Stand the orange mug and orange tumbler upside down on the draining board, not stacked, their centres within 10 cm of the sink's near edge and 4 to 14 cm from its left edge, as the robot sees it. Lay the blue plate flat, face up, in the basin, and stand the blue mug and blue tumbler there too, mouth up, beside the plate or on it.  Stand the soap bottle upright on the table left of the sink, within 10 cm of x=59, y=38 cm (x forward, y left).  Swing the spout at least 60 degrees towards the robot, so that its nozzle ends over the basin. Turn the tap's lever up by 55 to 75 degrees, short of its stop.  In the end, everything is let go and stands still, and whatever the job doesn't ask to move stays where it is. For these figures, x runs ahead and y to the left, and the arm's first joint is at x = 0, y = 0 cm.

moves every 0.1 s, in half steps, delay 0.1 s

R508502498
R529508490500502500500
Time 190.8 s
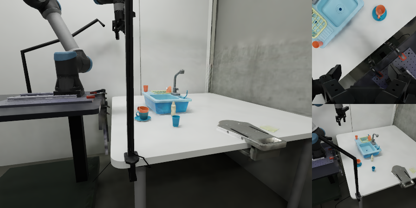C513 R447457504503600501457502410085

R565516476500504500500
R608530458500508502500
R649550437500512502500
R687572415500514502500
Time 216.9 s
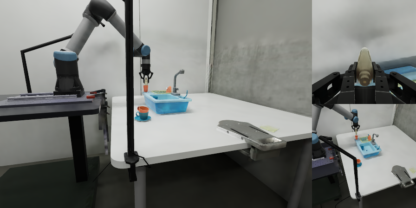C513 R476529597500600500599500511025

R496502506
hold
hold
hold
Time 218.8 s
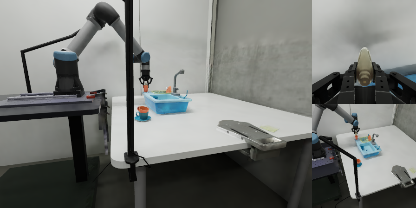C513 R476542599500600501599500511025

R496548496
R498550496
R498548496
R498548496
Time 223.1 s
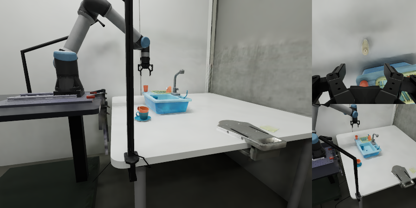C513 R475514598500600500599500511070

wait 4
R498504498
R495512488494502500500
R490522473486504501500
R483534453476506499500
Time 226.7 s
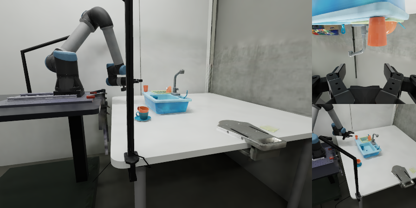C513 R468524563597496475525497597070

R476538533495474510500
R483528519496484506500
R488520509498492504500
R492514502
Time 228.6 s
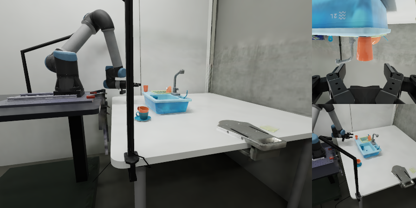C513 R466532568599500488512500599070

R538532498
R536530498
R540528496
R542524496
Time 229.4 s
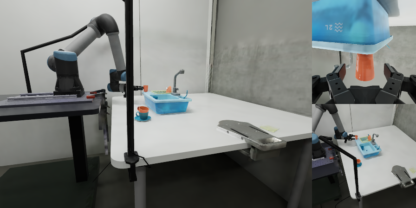C513 R475539567599500488512500599070

R524504499500500500460
R518502499500500500460
R510500499500500500460
R506500500
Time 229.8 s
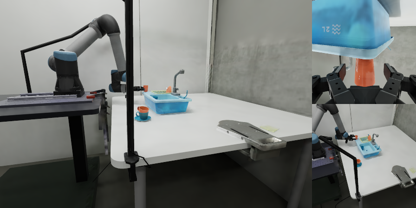C513 R478540567599500488512500599062

R504498500500500500460
R504498500500500500461
R504498500500500500466
R504498500500500500466
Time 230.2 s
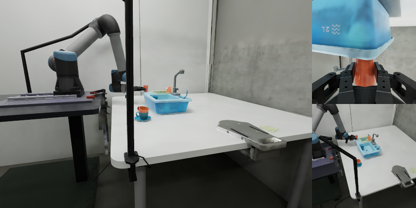C513 R478540567599500488512500599034

R502498500500500500466
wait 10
R514476471
R529452444
R541428418
R550412399
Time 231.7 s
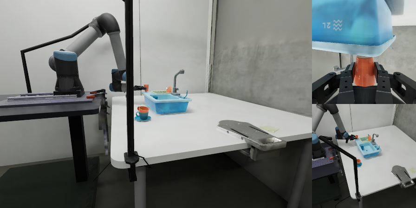C513 R480537564599500488512500599034

R554404389
R557402383
R543424409
R528450436
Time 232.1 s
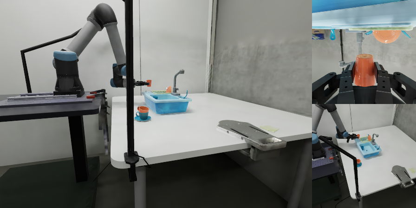C513 R487526552599500488512500599034

R516472463
R507488482
R503496490
R502500496
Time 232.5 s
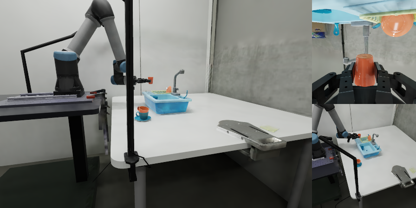C513 R489521546599500488512500599034

hold
hold
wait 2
R498500500456500505490
R498500500410500509490
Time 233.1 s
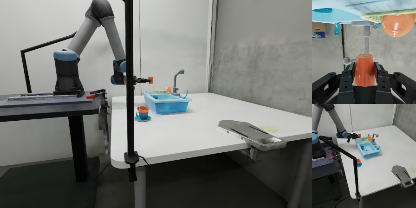C513 R489521545599500488512501599034

R498500500369500514490
R500500500341500517490
R500502502327500520490
R500502502319500520490
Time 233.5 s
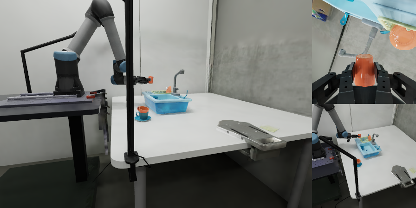C513 R489521545599500488510546588034

R500504502315500523490
R500504502311500523490
R500504500305500523490
R500502502301500523490
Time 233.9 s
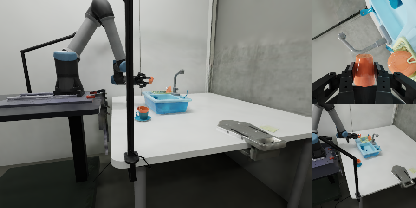C513 R489521545599500488504593538034

R500502502297500524490
R500502502293500524490
R500502502289500524490
R500502502285500524490
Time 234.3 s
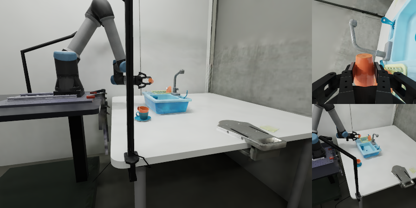C513 R489521545599500488496595469034

R500502502281500525490
R500502502275500525490
R500514502317500520490
R500526502357500516490
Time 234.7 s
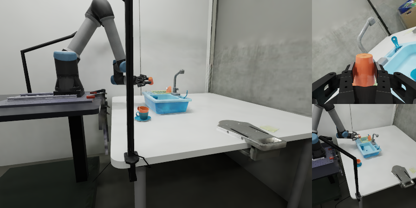C513 R489521545599500488490551415034

R500538502397500512490
R500542502436500508490
R500544502466500504490
R500546502484500503490
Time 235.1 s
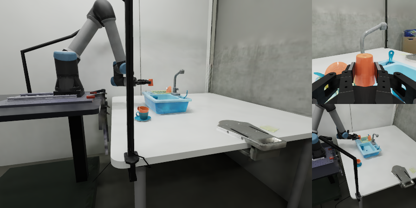C513 R489524545599500488488505401034

R500548502492500500490
R500544502
R500546502
R500548502
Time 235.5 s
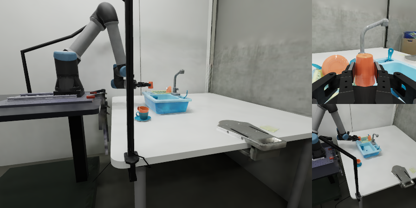C513 R489529545599500488488500401034

R500550502
R500546502
R500540502
R500534502
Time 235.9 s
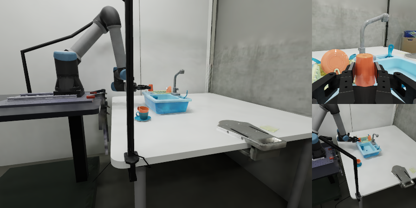C513 R489535545599500488488500401034

R500528502
R500522502
R500514502500500500522
R500510502500500500522
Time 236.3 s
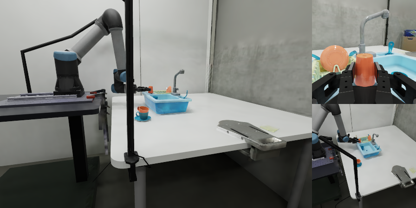C513 R489538545599500488488500401034

R500506502500500500522
R500504502500500500522
R500504502502500500516
hold
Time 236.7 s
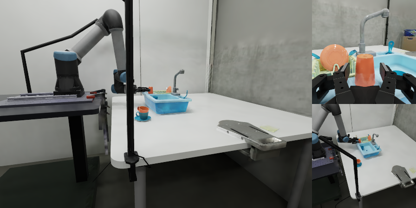C513 R489539545599500488488499401055

hold
hold
hold
hold
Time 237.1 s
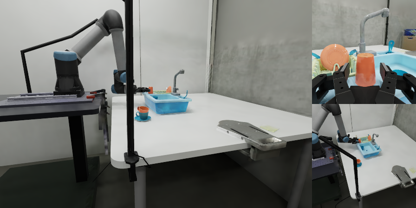C513 R489539545599500488488500401056

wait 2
R500452500
R500406500
R500360500498500500515
R500330500498500500515
R498314498498500500530
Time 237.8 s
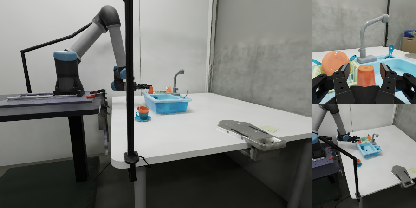C513 R490531546599500488488500401056

R498354498500500500529
R496352496500500500516
R496394496500500500514
R496426498
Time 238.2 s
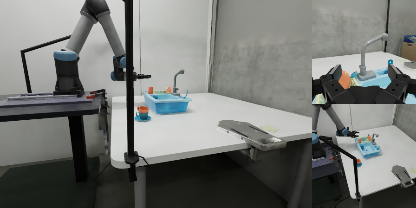C513 R490511546599500488488500401084

R498454498
R500474498
R500486500
R500490500
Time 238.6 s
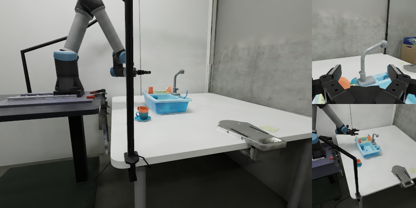C513 R489505545599500488488500401085

R500494500
hold
hold
hold
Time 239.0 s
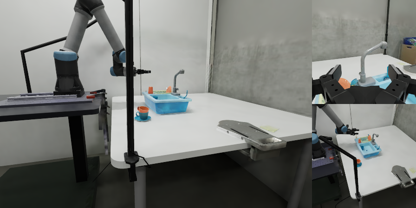C513 R489504545599500488488500401085

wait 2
R504502496
R509502487500506500500
R520504471500512500500
R533506450500522500500
R546510425500534500500
R556512401500544500500
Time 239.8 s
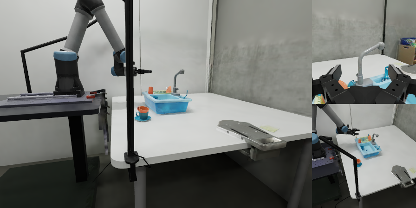C513 R491504543599500484484500401085

R563514376500554500500
R568518354500564502500
R565520334500572502500
R560524316500582502500
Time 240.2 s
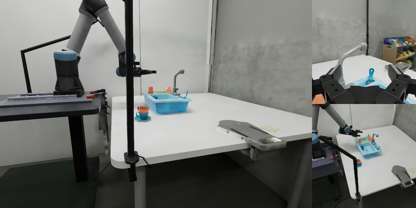C513 R499505529593499464464501407085

R549526301500590500500
R536530290500596500500
R518534283500602500500
R499538280502608500500
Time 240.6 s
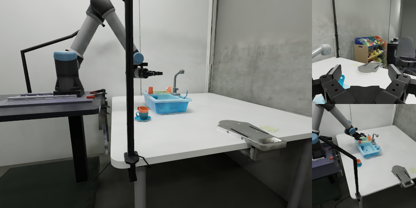C513 R506507506574499433433501426085

R479542281502614500500
R458546288502618500500
R439550301502622500500
R423554318502626500500
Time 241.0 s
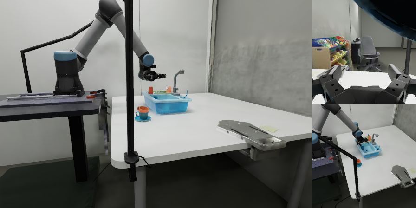C513 R505511480537500407407502463085

R411558339502628500500
R402562363502630500500
R397564388502630500500
R397568414502632500500
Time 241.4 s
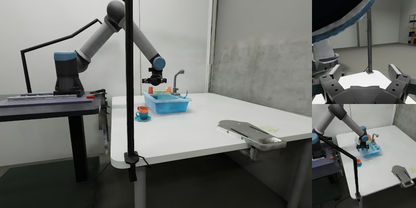C513 R495517459485501401401502515085

R402570437502632500500
R412570461502630500500
R425572482502628500500
R440572499502626500500
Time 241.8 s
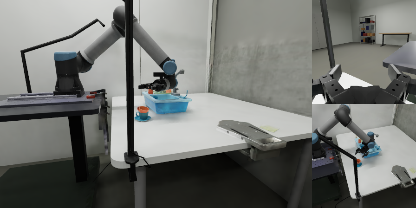C513 R483525450435502424424502565085

R459572512502624500500
R477572521502622500500
R495570526502618500500
R512568527502612500500
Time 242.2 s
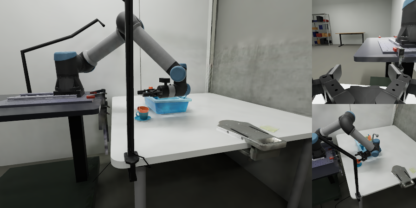C513 R477533451406503466466502594085

R528566526502606500500
R539562522502600500500
R549560517502594500500
R557554513502586500500
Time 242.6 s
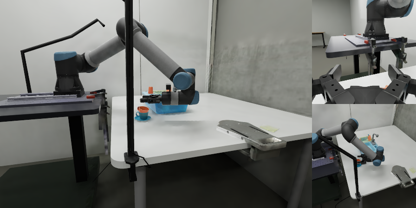C513 R480540454401504510510501599085

R558550507502578502500
R558546503502570502500
R554540499502560502500
R548534495500550502500
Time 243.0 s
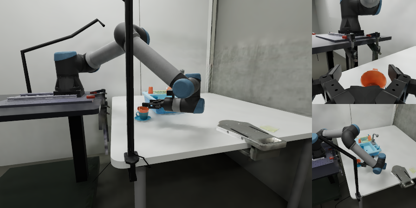C513 R486546455410504543543500590085

R538528496500540502500
R528520496500528502500
R518514497500518502500
R508510498500510502500
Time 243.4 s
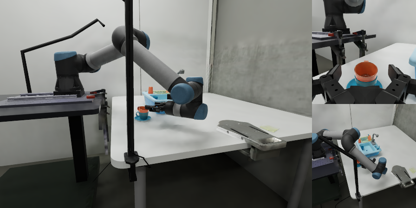C513 R492549455419504558558500581085

R504508500500506502500
R500506500
R498506500
R498504500
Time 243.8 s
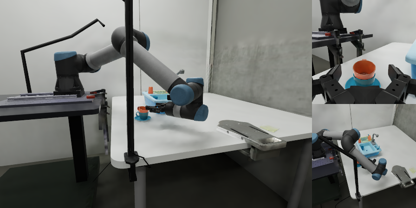C513 R493550454421504561561500579085

R498504500
hold
hold
hold
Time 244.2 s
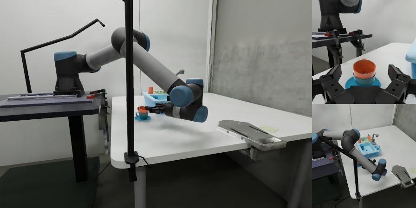C513 R492550454421503561561500579085

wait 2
R492506504
R485514511
R477520515
R481516515
R479516517
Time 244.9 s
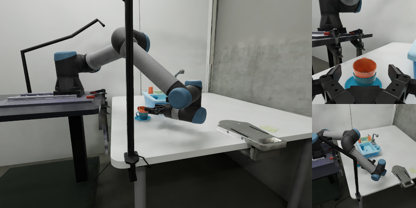C513 R491552455421503561561501579085

R477516519
R475518521
R469514524
R467510526
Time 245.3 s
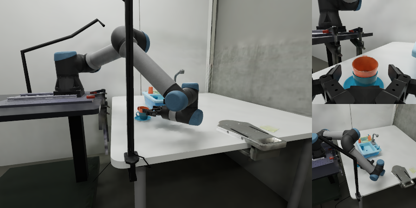C513 R488555457421502561561501579085

R466506528
R469502526
R473498524
R483496517500500498460
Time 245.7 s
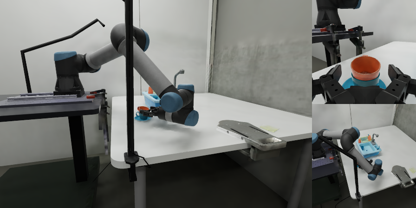C513 R484556460421502561561501579085

R491496511500500498460
R496496506500500498460
R498496504
R500494502500500498460
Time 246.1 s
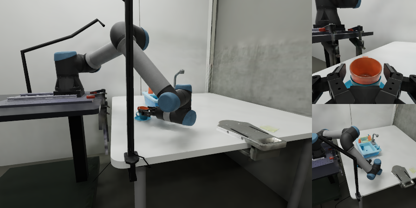C513 R482556462421502561561501579061

R502494502500500498460
R502494502500500498460
R502496502500500498460
R502458502
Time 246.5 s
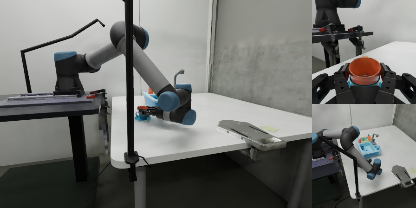C513 R482556462421503561561500579053

R500420500
R500382500
R500358500
R498344500
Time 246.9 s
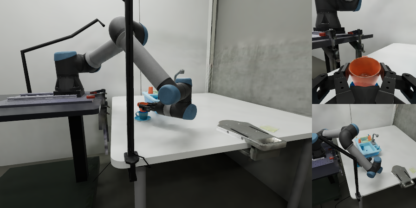C513 R482548462421504561561500579053

R498338500
R498376500
R498414500
R498452500
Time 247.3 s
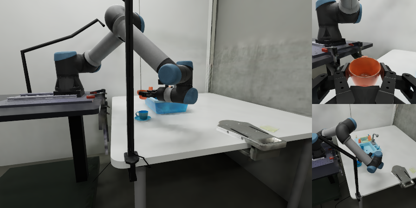C513 R482530462421504561561500579053

R498476500
R500492500
hold
R500508498
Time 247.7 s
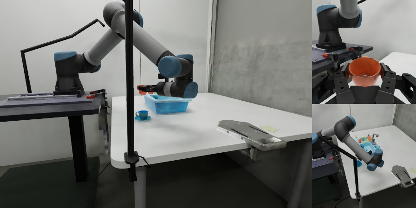C513 R482525462421503561561500579053

R500510498
R500510498
R500510498
R500508498
R500506498
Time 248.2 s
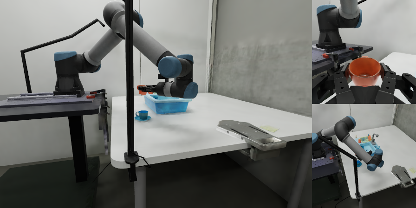C513 R482525462421503561561500579053

hold
hold
hold
hold
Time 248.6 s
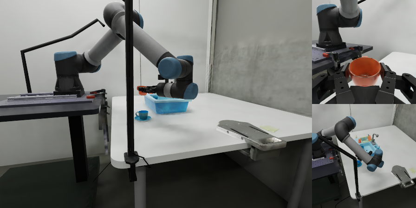C513 R482526462421503561561500579053

hold
R498498502500498500490
R492498504500492500490
R482496507500484500490
R471494512500472500490
R459492514500462500490
R449490515498450500490
R441488513498438500490
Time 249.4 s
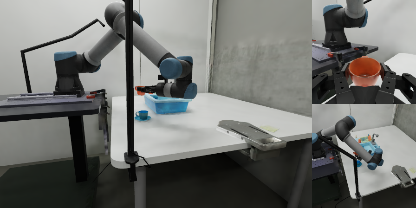C513 R479526463415503553553500585053

R436484510498426500490
R436482506498416500490
R440480499498406500490
R448480495498398502490
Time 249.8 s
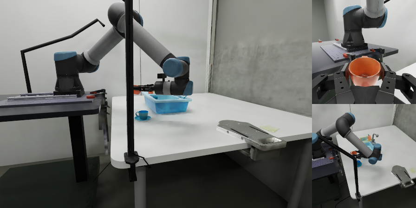C513 R471525464404503527527501596053

R459478488498390502490
R477478485498384502490
R495476486498378500490
R518476491498372500490
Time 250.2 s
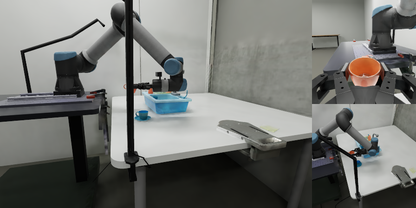C513 R465523463402502482482501598053

R538476500498368500490
R561474515498364500490
R580474533498362500490
R595474557500360502490
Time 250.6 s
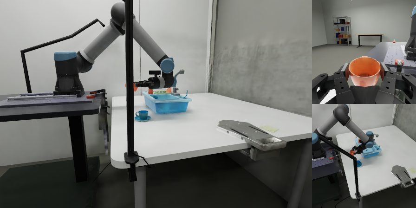C513 R469520462425501434434502575053

R607476584500360502490
R613476612500358502490
R612476642498358500490
R606478668498360500490
